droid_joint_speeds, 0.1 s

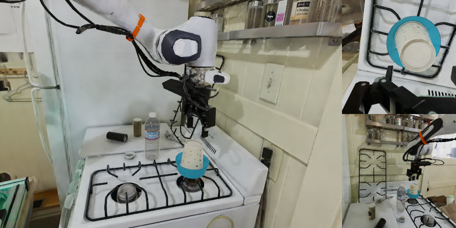R joints 8 18 -11 -105 3 124 -7, 638 -28 205, 3 -2 -100, -3 100 -2, 82. Camera 286 -534 478, 42 84 -33, 90 -43 4

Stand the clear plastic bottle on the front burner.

[0.17, -0.22, 0.03, -0.11, -0.03, -0.15, 0.22, 0.37]
